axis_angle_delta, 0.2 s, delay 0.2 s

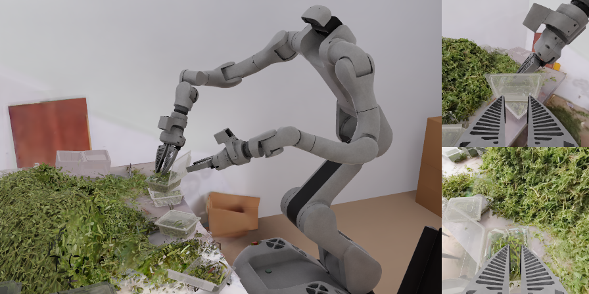R 627 -84 130, 45 37 -82, 63 -77 0, 20. L 527 27 176, 62 -66 -43, -73 -68 1, 45. Camera 1027 1683 884, -32 -88 -34, -94 35 0

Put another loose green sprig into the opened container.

right position: 0.2 0.2 0.0; rotation: 0.64 -0.10 -0.76 0.5; gripper: 3.1
left position: 0.0 0.0 0.0; rotation: -0.91 -0.34 0.24 0.1; gripper: 4.5
